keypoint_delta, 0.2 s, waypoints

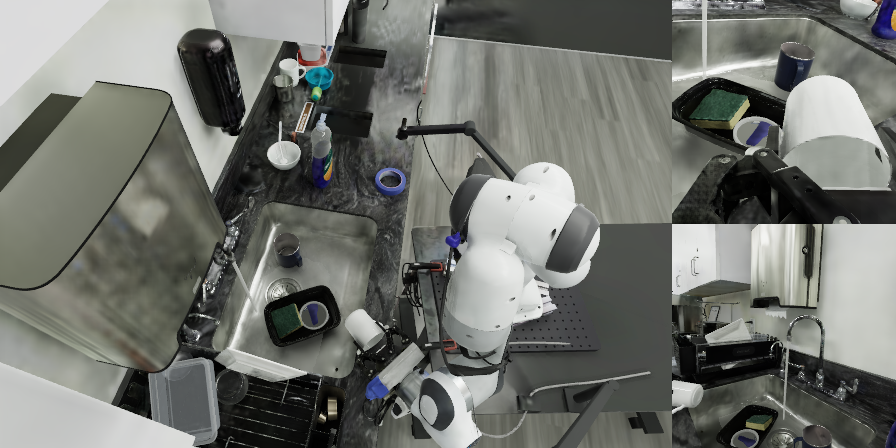R 82 1020 340, -55 31 78, 76 -21 62, 72. Camera 1081, 0 83 56, 100 0 0

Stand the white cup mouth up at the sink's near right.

R476455534531512513471538466
